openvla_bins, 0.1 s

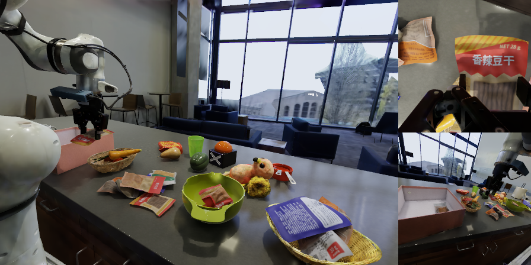R -408 15 726, -13 96 24, -95 -19 25, 62. Camera 382, 4 -97 -23

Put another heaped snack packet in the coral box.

120 126 134 129 128 129 179
